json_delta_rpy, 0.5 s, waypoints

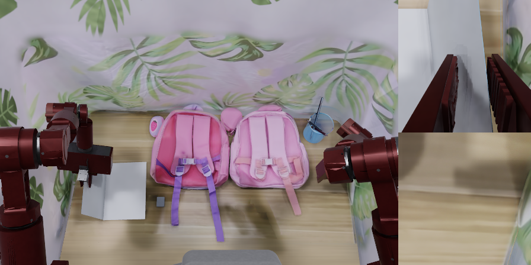R 381 -412 90, 1 -2 -100, 3 -100 2, 92. L 355 427 136, -42 20 -89, 5 98 19, 18. Camera 55 45 1228, 40 1 -92, 0 -100 -1

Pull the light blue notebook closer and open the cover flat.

{"right": {"position": {"x": 0.0, "y": -0.1, "z": 0.0}}, "left": {"position": {"x": -0.7, "y": 32.2, "z": -13.6}, "rotation": {"roll": -2.8, "pitch": 0.0, "yaw": 1.8}, "grip": 0.29}}
